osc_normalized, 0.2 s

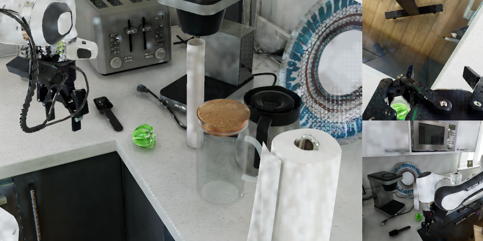R 443 161 102, -13 -7 -99, 11 99 -8, 88. Camera -413 -708 841, 72 46 -52, 53 -85 0

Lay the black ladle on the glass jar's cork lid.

[0.094, 0.015, 0.008, -0.007, -0.017, -0.225, -1.00]
